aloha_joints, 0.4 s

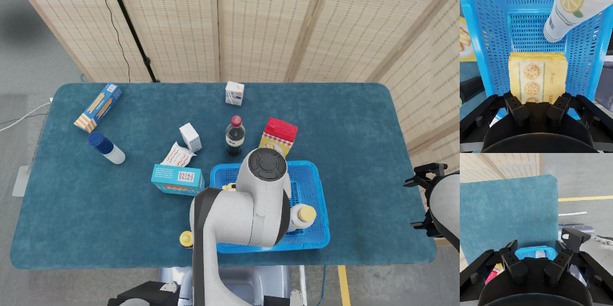R joints -8 -24 -13 -142 -6 119 26, 385 -406 299, 0 0 -100, -100 -3 0, 84. L joints -119 44 81 -135 -55 125 38, 384 -36 120, -2 4 -100, -99 -13 1, 78. Camera 245 10 848, 36 2 -93, 11 -99 2
[-2.069, 0.767, 1.417, -2.360, -0.962, 2.177, 0.663, 0.92, -0.142, -0.414, -0.228, -2.481, -0.108, 2.070, 0.462, 0.99]

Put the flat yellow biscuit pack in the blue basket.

[-1.911, 0.778, 1.208, -2.325, -1.084, 2.304, 0.703, 0.44, -0.142, -0.414, -0.228, -2.481, -0.108, 2.070, 0.462, 1.00]
